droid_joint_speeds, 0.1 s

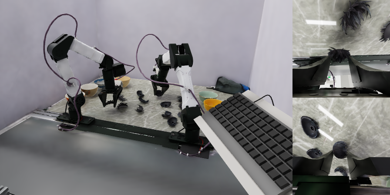R joints 30 130 102 -35 -7 -3, 435 -26 43, 34 34 -88, 59 -81 -9, 50. L joints -37 76 44 -54 2 -40, 134 170 59, 3 -7 -100, 6 -100 7, 60. Camera -875 -388 592, 87 30 -40, 32 -95 0

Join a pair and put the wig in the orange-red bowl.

[-0.07, -0.46, -0.66, 0.52, -0.22, 0.62, 0.50, 0.31, -0.21, -0.02, 0.27, 0.50, 0.37, 0.38]
